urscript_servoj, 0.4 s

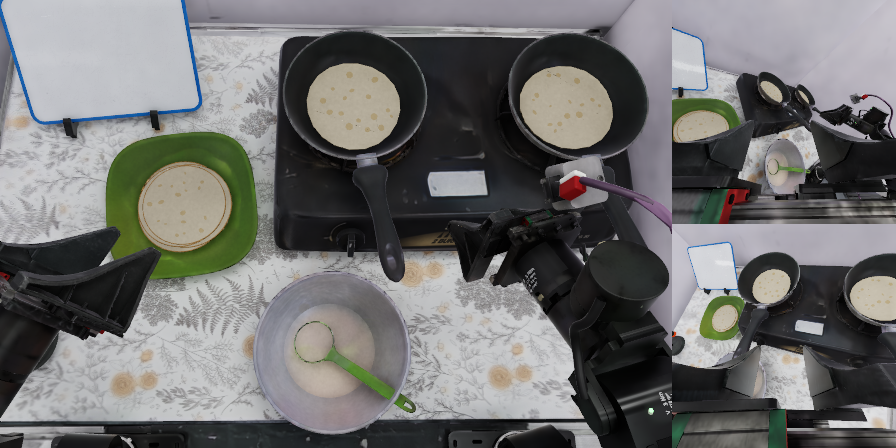R joints 15 57 61 -28 -6 10, 304 -196 288, 85 33 -42, 27 -94 -19, 63. L joints -4 38 47 -8 25 -40, 257 196 354, 88 -48 0, -37 -68 64, 92. Camera 145 -3 852, 26 -3 -96, -1 -100 3
servoj([0.2642, 0.9957, 1.0627, -0.4935, -0.0995, 0.1826]) # right
rq_move(80) # right
servoj([-0.0708, 0.6712, 0.8195, -0.1475, 0.4393, -0.6913]) # left
rq_move(0) # left

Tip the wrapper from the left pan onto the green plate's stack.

servoj([0.5739, 1.1411, 1.1190, -0.4406, 0.3053, 0.2557]) # right
rq_move(83) # right
